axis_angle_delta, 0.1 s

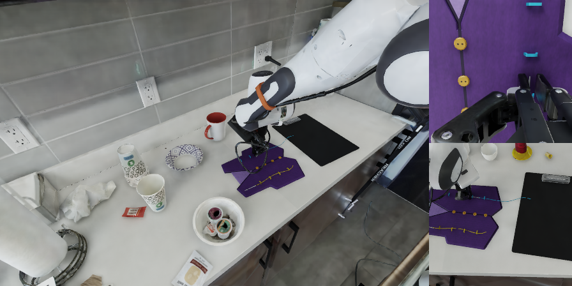R 637 55 18, -1 0 -100, 100 -8 -1, 14. Camera 159 500 631, 67 -35 -65, -51 -86 -6

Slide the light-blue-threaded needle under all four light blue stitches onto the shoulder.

position: 0.0 0.0 0.0; rotation: 0.55 0.62 0.55 0.1; gripper: 0.0
